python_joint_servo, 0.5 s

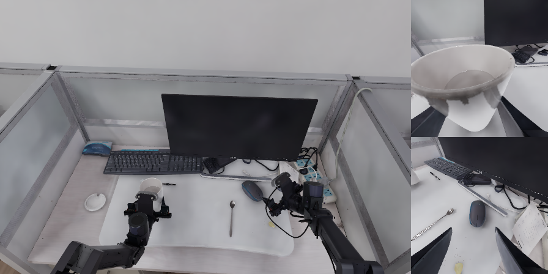R joints 1 95 63 -5 -36 -25, 452 -190 161, 61 60 -52, 70 -72 -1, 78. L joints -12 87 23 52 -15 -1, 401 260 129, 97 4 -23, 4 -100 -1, 78. Camera -114 0 1009, 70 7 -71, 11 -99 0
right.servo_j([0.026, 1.661, 1.106, -0.094, -0.626, -0.430])
right.gripper.move(0.078)
left.servo_j([-0.204, 1.522, 0.405, 0.916, -0.265, -0.021])
left.gripper.move(0.078)

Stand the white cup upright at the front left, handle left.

left.servo_j([-0.248, 1.622, 0.520, 0.887, -0.766, -0.133])
left.gripper.move(0.036)
